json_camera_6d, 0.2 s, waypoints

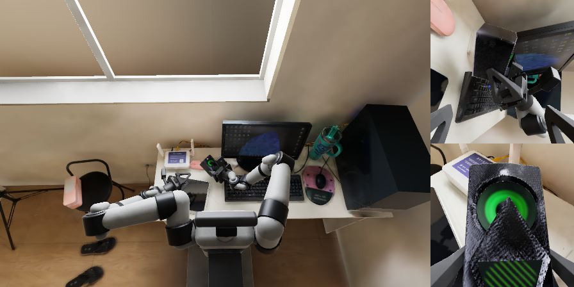R -5 142 1292, -66 -22 72, 68 -58 45, 62. L -146 186 1197, 76 -37 54, 24 -60 -76, 89. Camera 1300, 0 -51 -86
{"right": {"position": [-0.005, 0.142, 1.292], "rotation": [-0.322, -0.784, -0.531, 0.679, -0.582, 0.447], "gripper": 0.062}, "left": {"position": [-0.146, 0.186, 1.197], "rotation": [-0.602, -0.709, 0.367, 0.244, -0.601, -0.761], "gripper": 0.089}}

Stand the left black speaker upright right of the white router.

{"right": {"position": [0.018, 0.141, 1.280], "rotation": [-0.354, -0.692, -0.630, 0.576, -0.692, 0.436], "gripper": 0.022}, "left": {"position": [-0.146, 0.186, 1.197], "rotation": [-0.602, -0.709, 0.367, 0.245, -0.601, -0.761], "gripper": 0.090}}
